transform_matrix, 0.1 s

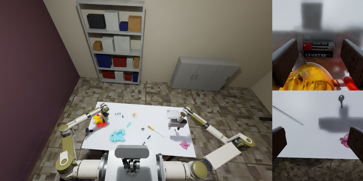R 382 -412 190, -3 1 -100, -2 -100 -1, 84. L 540 349 35, -6 8 -99, -79 -61 0, 59. Camera -73 -5 1317, 65 -1 -76, 1 -100 2
right matrix: 0.999 -0.022 -0.025 0.382 -0.021 -1.000 0.008 -0.412 -0.025 -0.007 -1.000 0.190; gripper: 0.084
left matrix: 0.604 -0.795 -0.063 0.540 -0.790 -0.607 0.081 0.349 -0.103 0.001 -0.995 0.035; gripper: 0.059

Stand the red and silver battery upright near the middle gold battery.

right matrix: 0.999 -0.023 -0.026 0.382 -0.023 -1.000 0.009 -0.412 -0.027 -0.009 -1.000 0.190
left matrix: 0.606 -0.793 -0.061 0.535 -0.789 -0.609 0.078 0.355 -0.099 0.000 -0.995 0.018
